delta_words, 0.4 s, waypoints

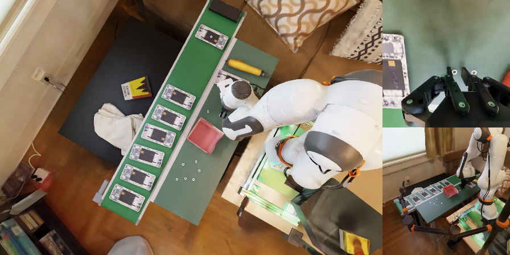R 169 1095 206, 0 100 0, -39 0 -92, 27. Camera 1407, 0 100 10, 100 0 0

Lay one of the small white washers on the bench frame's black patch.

R left 5 away 3 tipaway 0 close 1
